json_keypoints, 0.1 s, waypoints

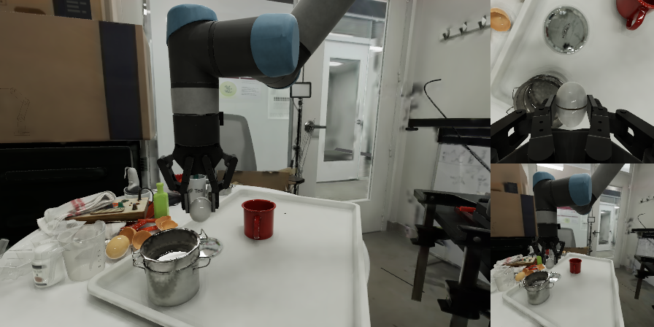R 529 132 164, 3 -7 -100, -88 -48 1, 36. Camera 296 481 309, 38 -91 -18, -92 -39 0
{"arm": {"points": [525.8, 140.1, 283.4, 553.8, 145.7, 163.4, 504.5, 118.5, 163.9]}}

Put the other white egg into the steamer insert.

{"arm": {"points": [556.4, 194.0, 275.4, 569.6, 187.3, 155.9, 551.2, 178.6, 156.1]}}
